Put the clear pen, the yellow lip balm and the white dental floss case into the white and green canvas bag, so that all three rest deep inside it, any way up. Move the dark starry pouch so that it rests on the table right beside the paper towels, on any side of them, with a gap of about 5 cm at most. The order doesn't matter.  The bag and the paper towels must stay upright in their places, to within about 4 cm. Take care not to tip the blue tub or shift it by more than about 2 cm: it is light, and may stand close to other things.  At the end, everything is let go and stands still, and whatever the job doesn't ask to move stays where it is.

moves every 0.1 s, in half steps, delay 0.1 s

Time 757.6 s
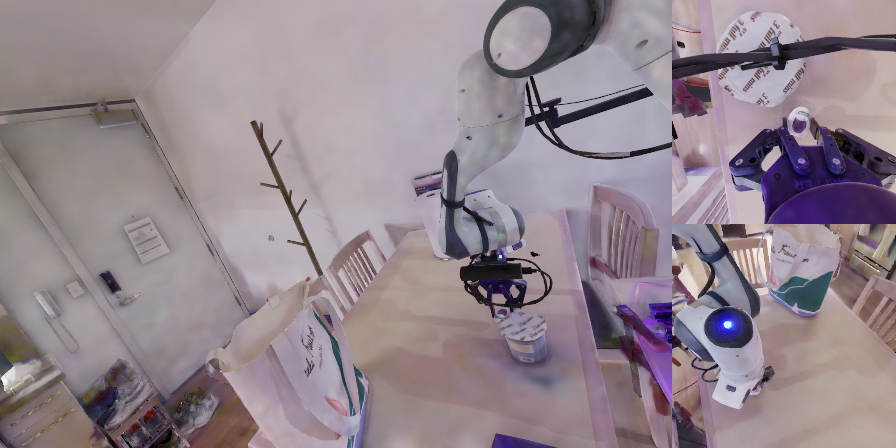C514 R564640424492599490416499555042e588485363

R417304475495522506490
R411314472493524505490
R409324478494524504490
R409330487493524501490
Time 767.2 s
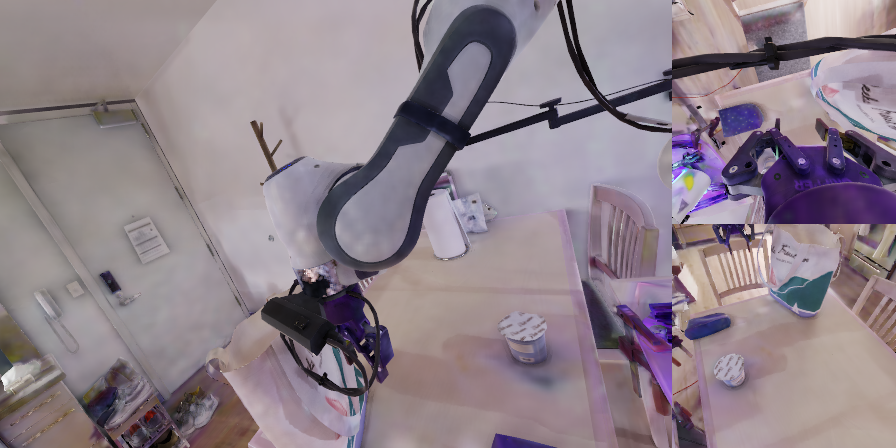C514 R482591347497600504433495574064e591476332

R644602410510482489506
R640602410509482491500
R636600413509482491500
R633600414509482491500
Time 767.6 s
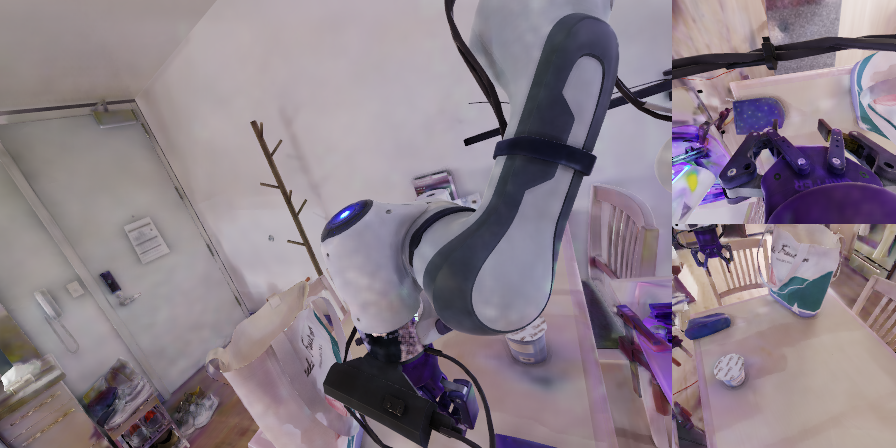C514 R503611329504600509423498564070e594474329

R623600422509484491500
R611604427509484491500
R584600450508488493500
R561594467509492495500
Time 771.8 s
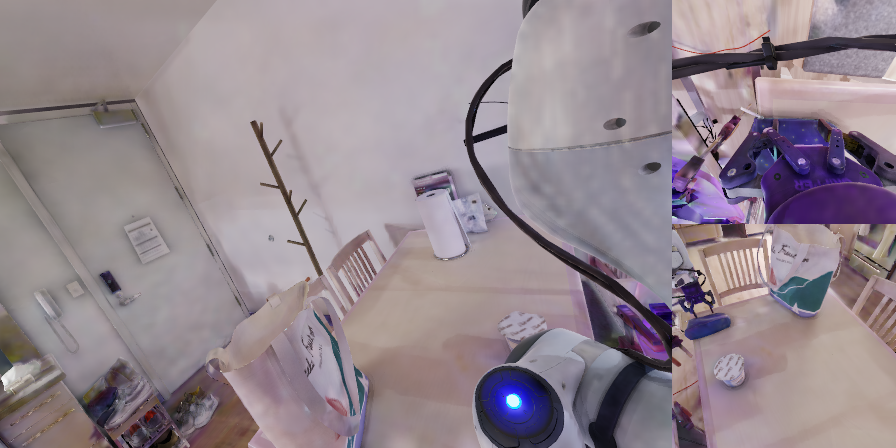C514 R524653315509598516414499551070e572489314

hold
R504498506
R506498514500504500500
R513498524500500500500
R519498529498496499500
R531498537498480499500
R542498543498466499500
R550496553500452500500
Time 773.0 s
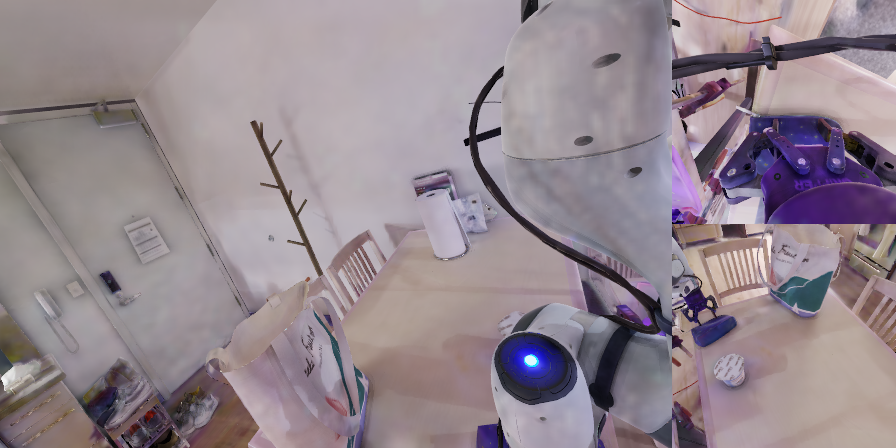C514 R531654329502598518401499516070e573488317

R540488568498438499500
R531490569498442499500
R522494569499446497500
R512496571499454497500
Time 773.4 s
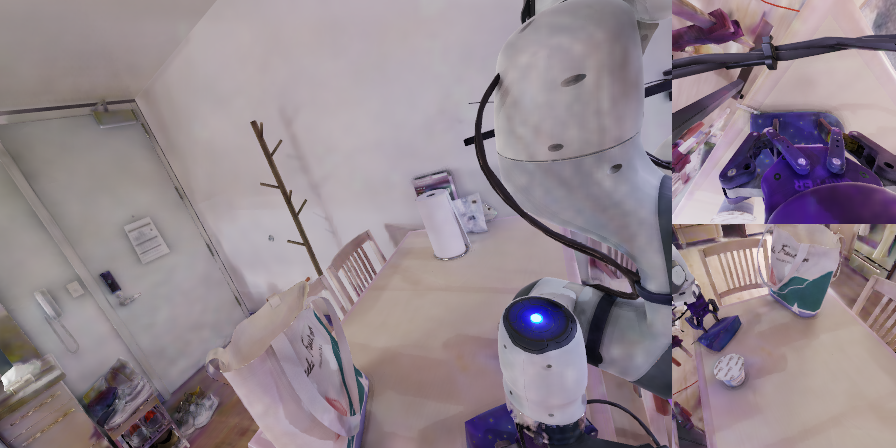C514 R534652340496598518401499486070e572488319

R503500571499460497500
R495500573499468497500
R487502576498472499500
R478502576498480499500
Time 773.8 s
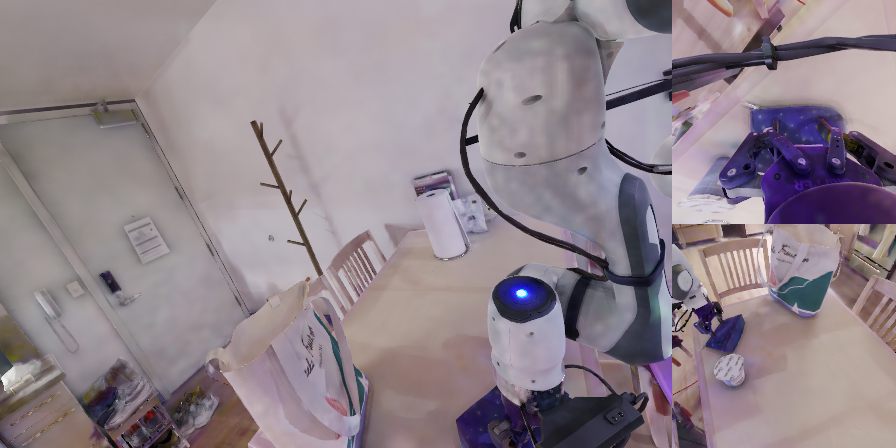C514 R533651351494598517405499468070e570488324

R475502574498486499500
R470502570498494499500
R469504567499498497500
R469504567500506496500
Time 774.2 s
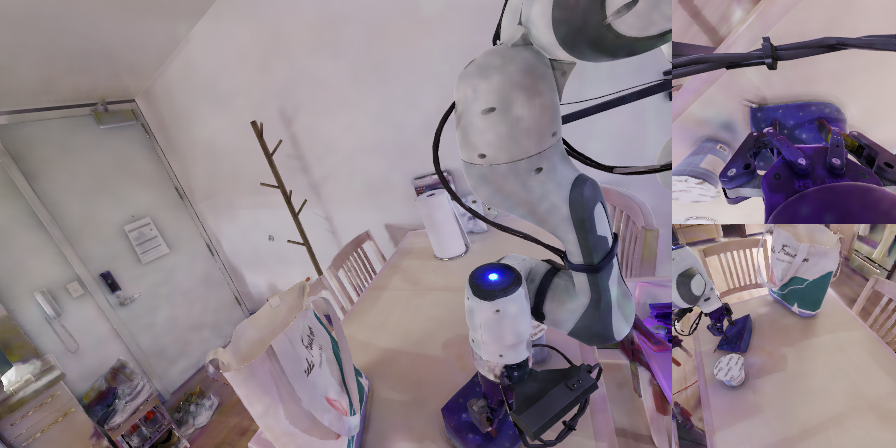C514 R528651362492598516407498465070e569489334

R469502567500512496500
R469500567500522496500
R470500570500528496500
R473498569500536496500
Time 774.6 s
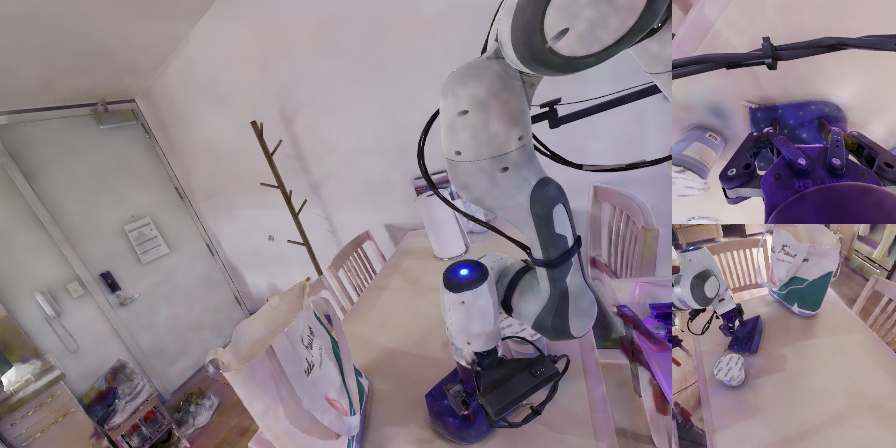C514 R522651372493598516404498473070e569490344

R475498570500540496500
R479500570500544496500
R481502571500546496500
R486504569499548497500
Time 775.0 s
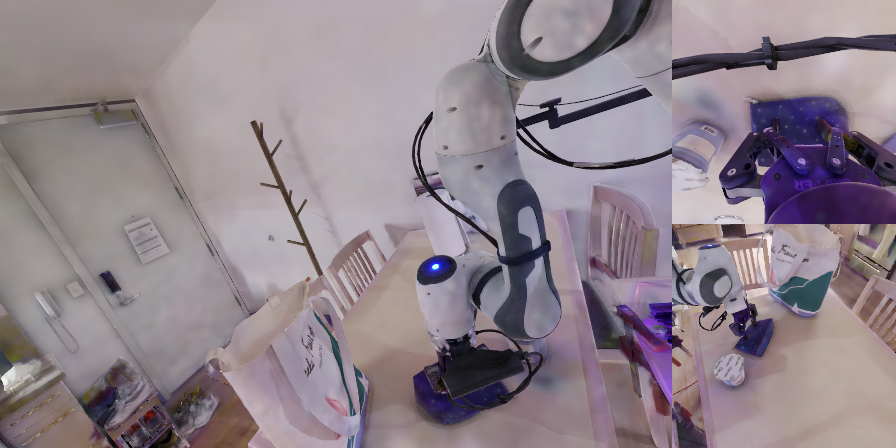C514 R518650384497598518400498494070e570491350

R489506568499548497500
R493508559497542496500
R498508550497536496500
R501508534497528496500e494512517
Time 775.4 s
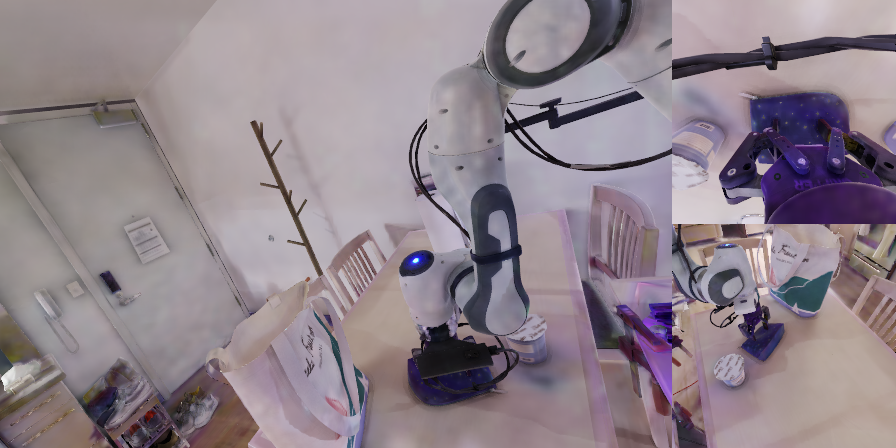C514 R516650394500598518401498514070e570492354

R504508524498522495500e493510510
R505508509498514495500
R506508505500508496500
R506508501500504496500
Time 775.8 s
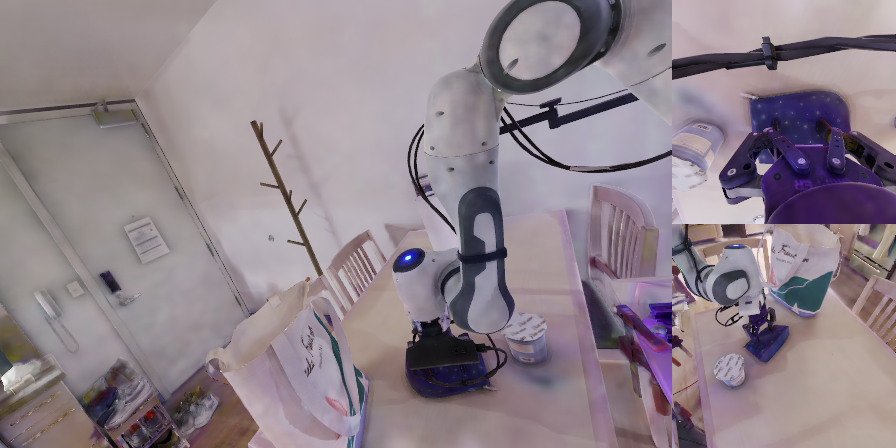C514 R515650397501598517402498522070e570493355

R507508499
R507506499
R507506499
R507506499
R507506499
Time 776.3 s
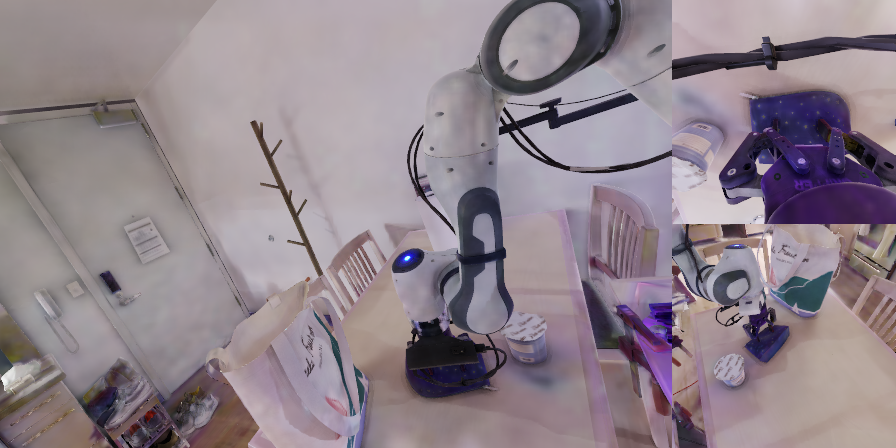C514 R515650397502598517402498522070e570493355

R507506499
R505506498
R505504498
R505504498
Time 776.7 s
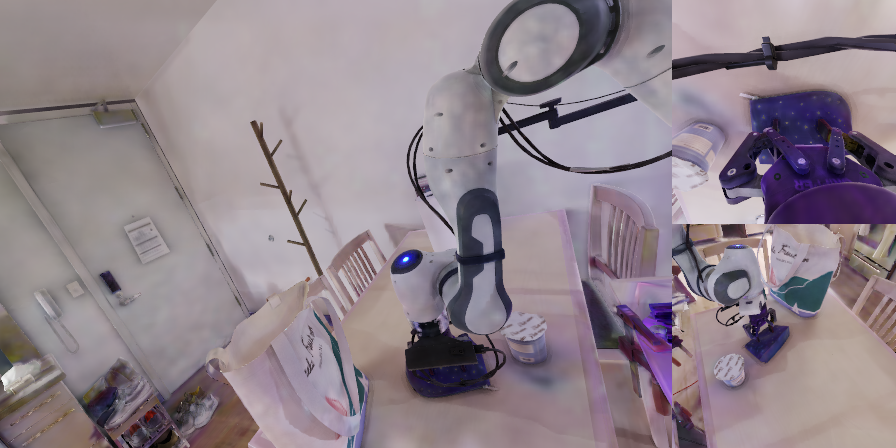C514 R515650397503598517403499523070e569493355

R505504498
R505504498
R505504498
R504504497
R504504497
R503502499
hold
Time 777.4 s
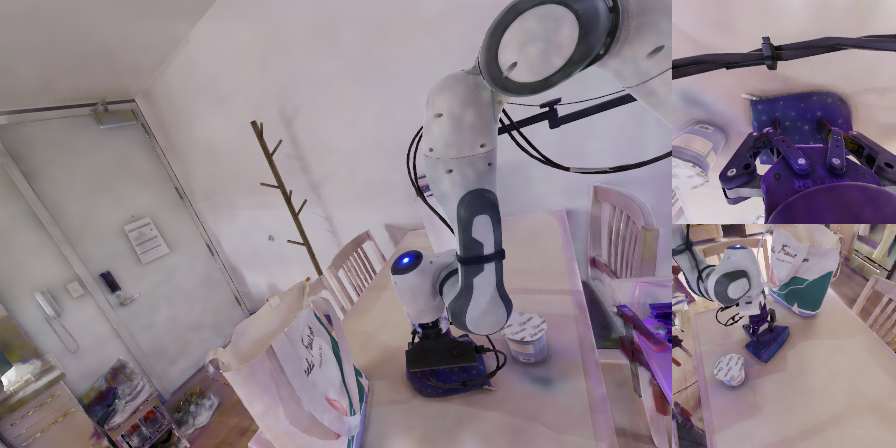C514 R516651397504598517403500523071e569494355

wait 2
R506500516500508500500
R511500532500516500500
R517498553500522500500
R519498571499526502500
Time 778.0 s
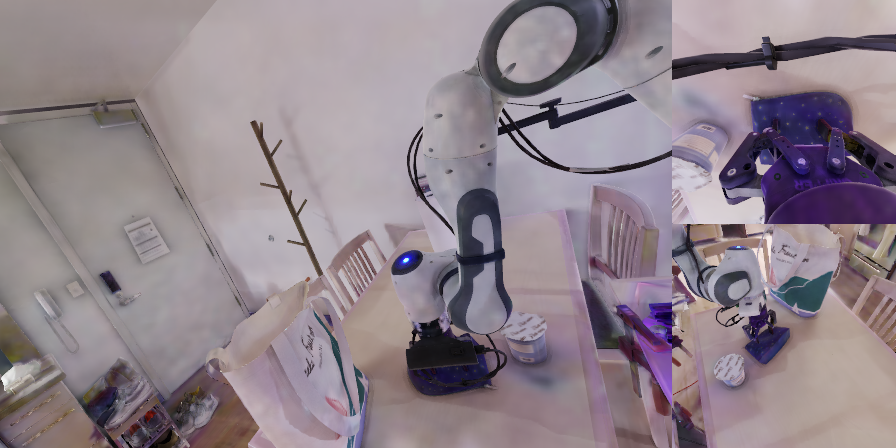C514 R517651398505598517404500527071e570494356

R520496586499526502500
R521494595498526504500
R520494596500522504500
R520492596500516504500
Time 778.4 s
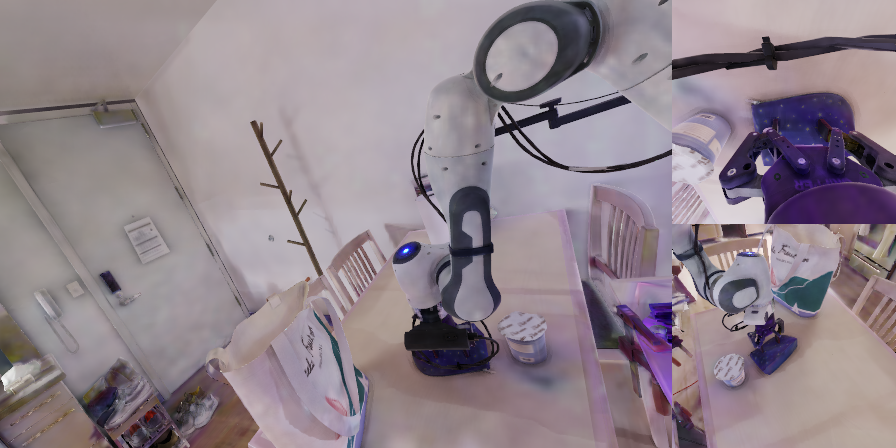C514 R524651412509598516409501542071e572495362

R520492596498512504500
R520492596498510504500
R520490596498508504500
R519490598500506504500
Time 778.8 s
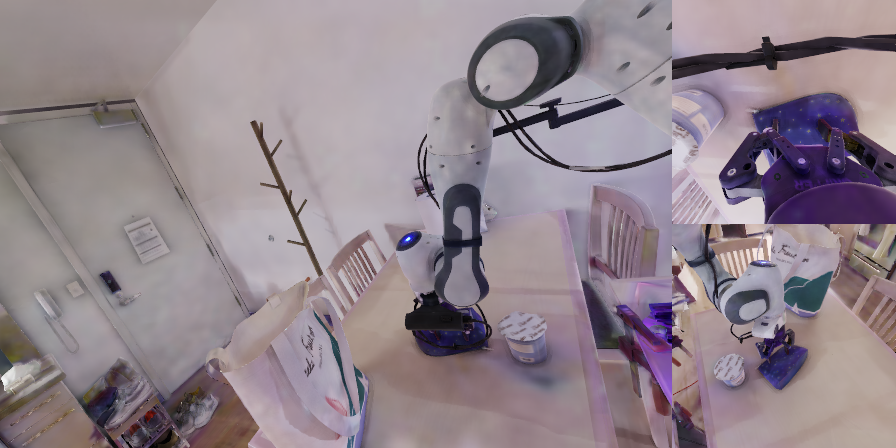C514 R530651426510598515413501549071e574497368

R517490597500504504500
R517488597500504504500
R516488599
R516486599500502504500
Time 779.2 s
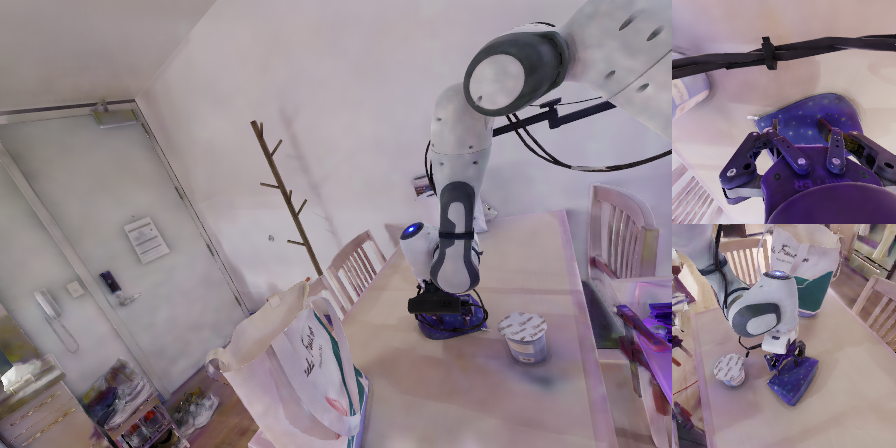C514 R537651439511598515415502552071e577499375

R515486601e511520532
R513486602500502504500e509522531
R513486602
R514486607
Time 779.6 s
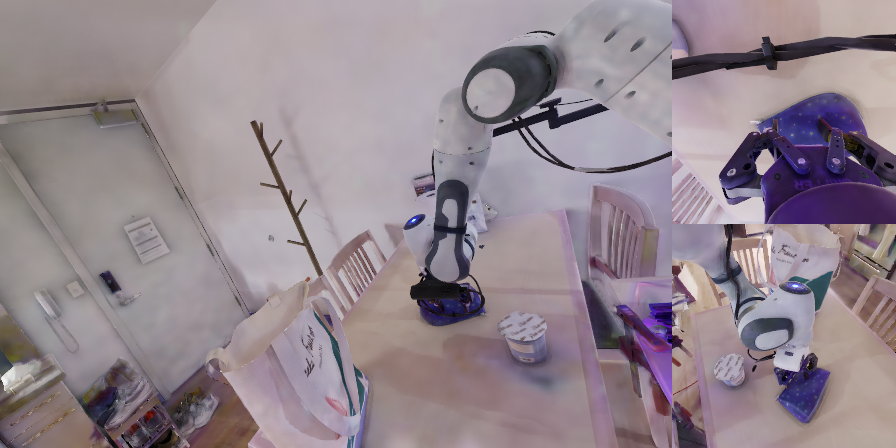C514 R542651451512598514416502555071e579501380

R516484608502498505500
R515484610502498505500
R514484609502498505500
R509484609501496507500
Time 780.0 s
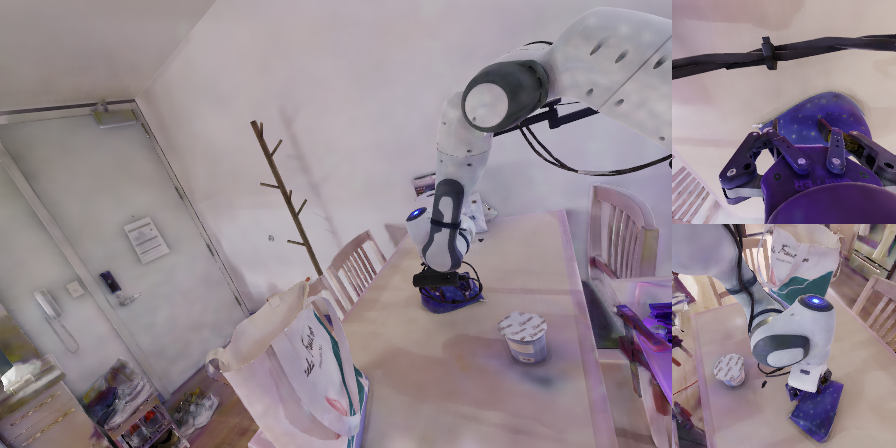C514 R549651466513598514417503556071e582506386

R506484610501496507500
R506484610501496507500
R506482612502494505500
R506482612504494506500
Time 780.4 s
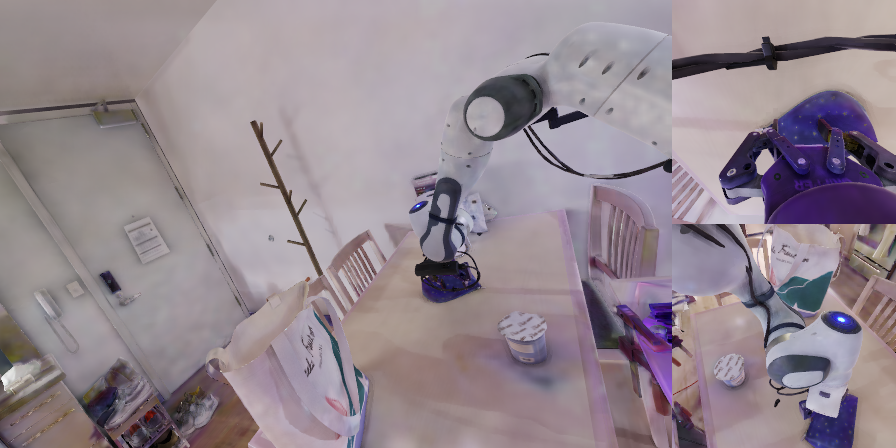C514 R555651480513598513418503557071e586511392

R505482614504494506500
R504482615503494508500
R501480612501492507500
R499480611503492508500e510560534
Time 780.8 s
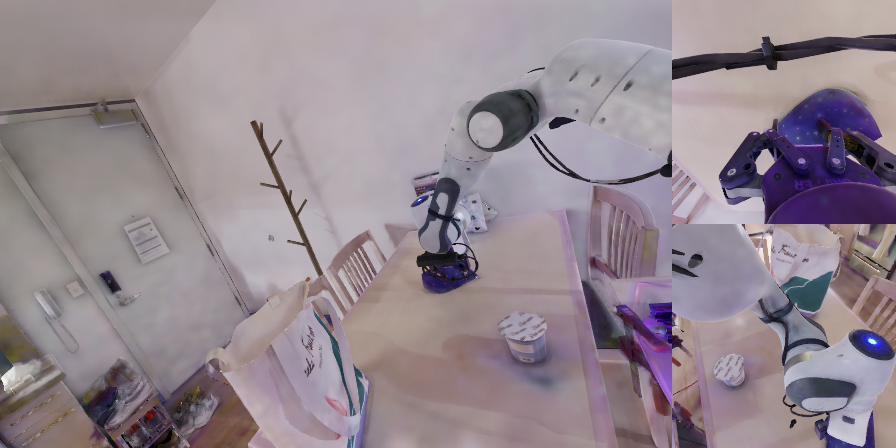C514 R560651492513598513417503556071e588517397

R498478608504492506500
R497478607504492506500
R497478607505492504500
R497478607505490504500
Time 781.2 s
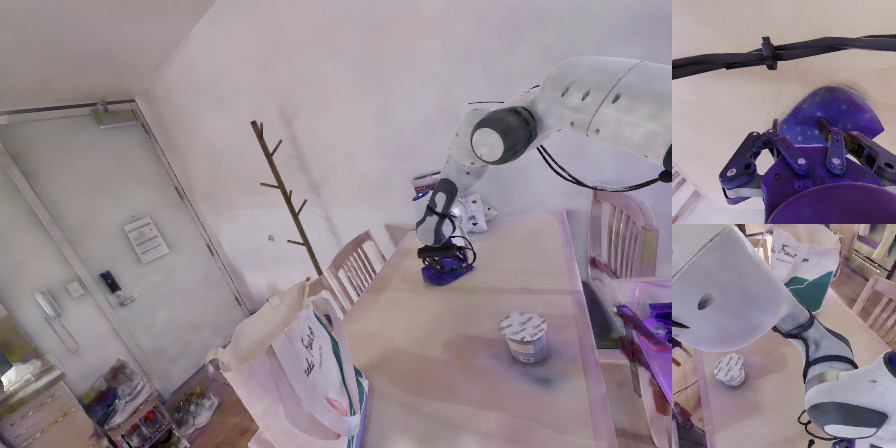C514 R564650506512598512417503556071e591526402

R493480597504490506500
R489480586505492507500
R485482571505492507500
R480482559505492507500
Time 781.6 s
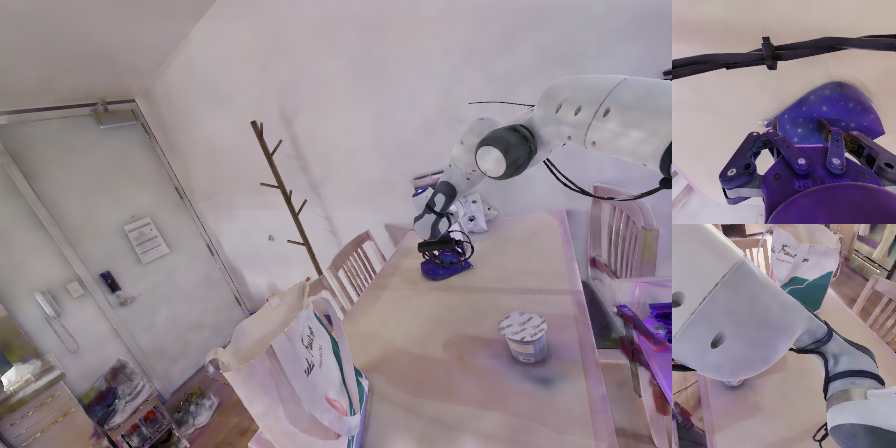C514 R567650516512598512416504555071e593534406

R476480544505492507500
R473480533505492507500
R474478525505492507500
R474478521504494506500
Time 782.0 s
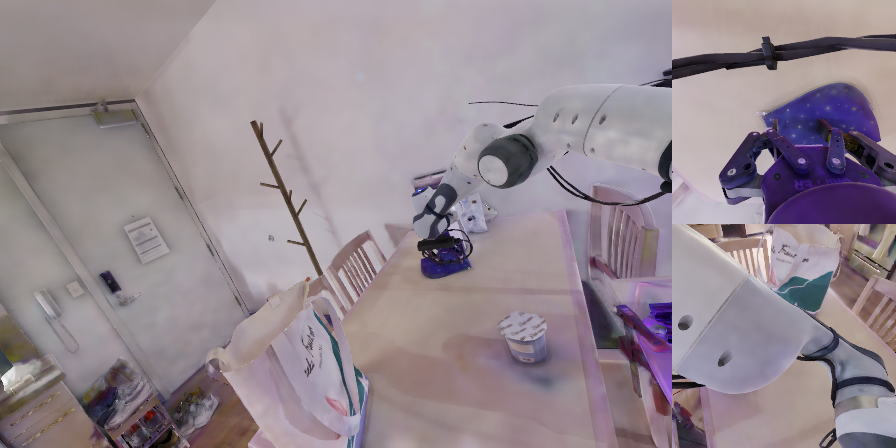C514 R567650519512598513416503554071e594538407

R475478519504494506500
R475478519504494506500
R479480516504494506500
R486484511503496504500
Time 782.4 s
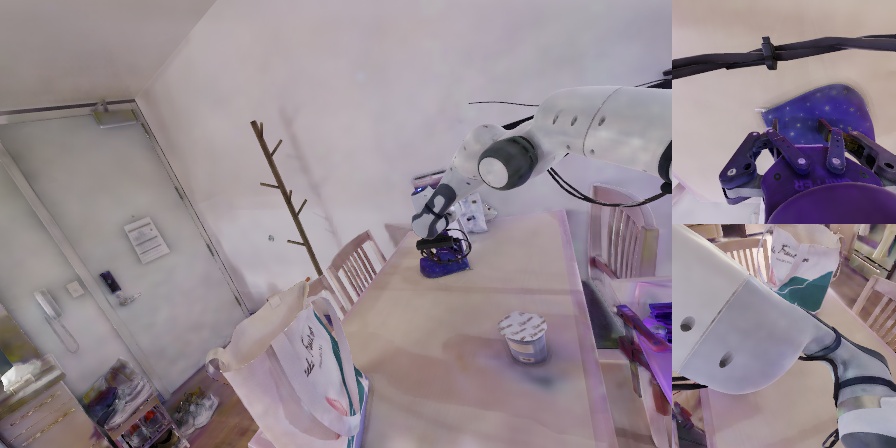C514 R566650520510598514415502553071e594539407

R490488506
R495494502
R496498498
hold
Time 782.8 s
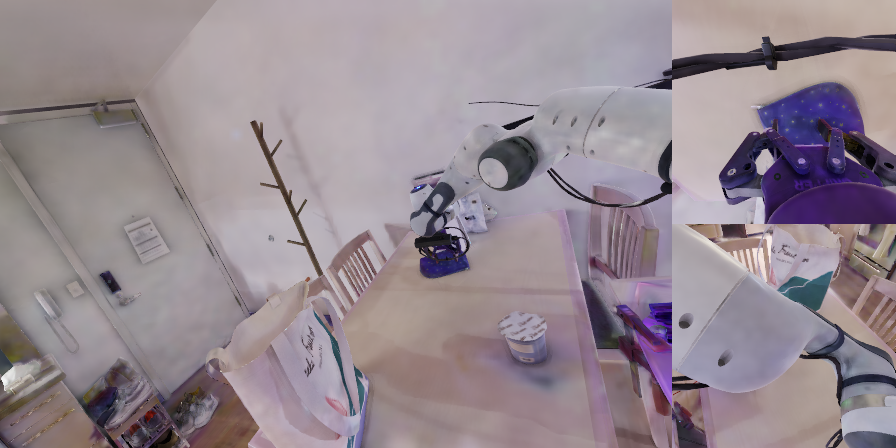C514 R564648522509598515415500552071e594539407

hold
hold
hold
R504500497
R504500497
R504500497
R504500497
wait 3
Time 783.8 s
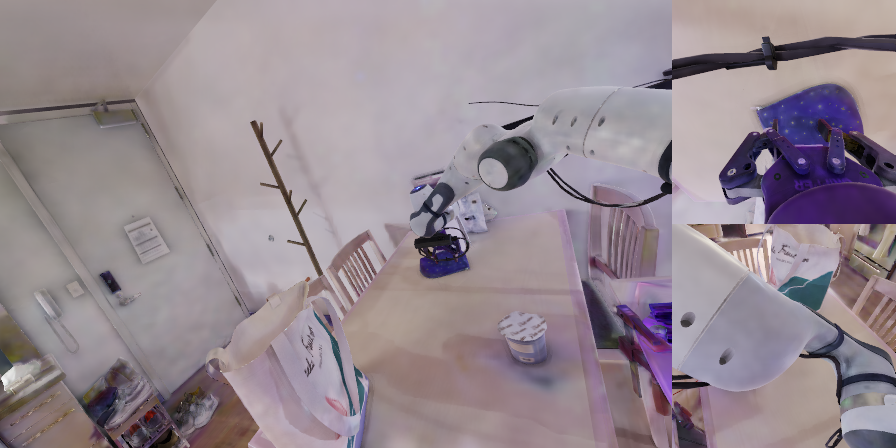C514 R564648521509599515414500552071e593539407

R502496501
R502496501
R502496501
R502496501
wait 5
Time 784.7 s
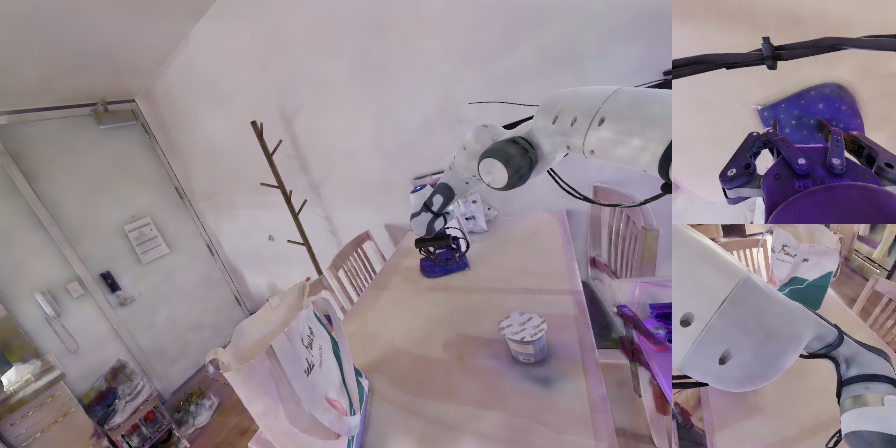C514 R564648522509598515415500552071e594539407

hold
hold
hold
hold
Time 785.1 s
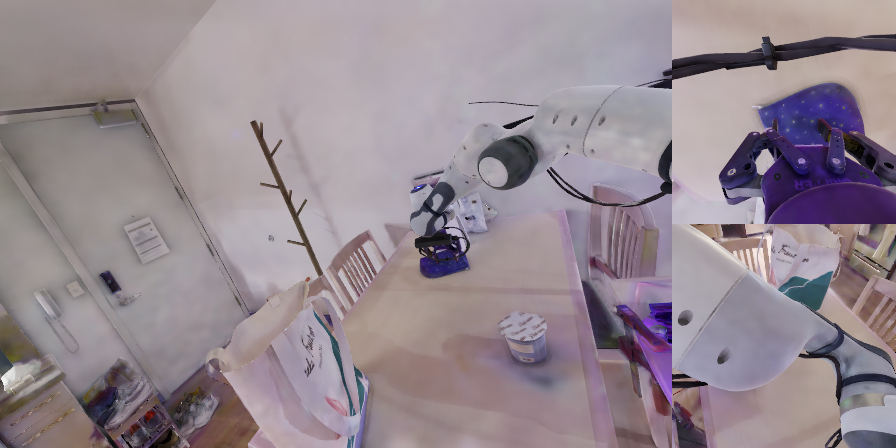C514 R564648521509598515415500552071e593538406

R490488488500500500505
R483476476500500500505
R472442457500500500508
R465414440
R465392430498500499508
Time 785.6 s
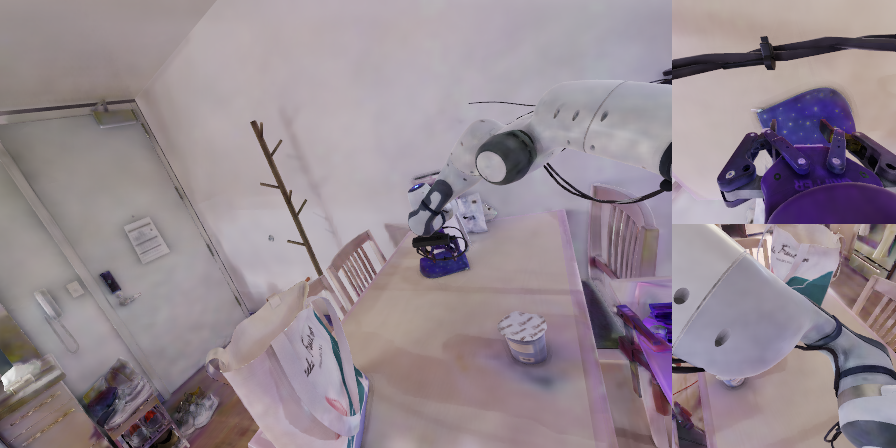C514 R560643518508598516415499552079e592531404

R466382423498500499505
R477396429498500499506
R485416435
R496442449
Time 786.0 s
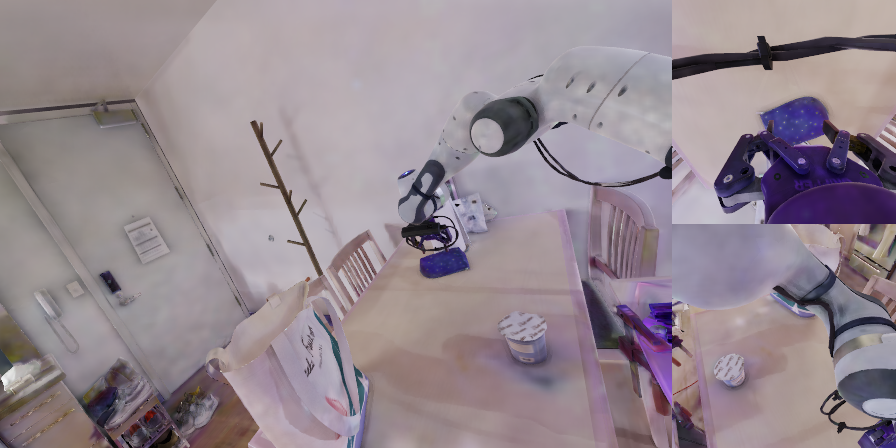C514 R554626509507598516415498552086e590517398

R499460462
R502474474
R501482485
R502488492
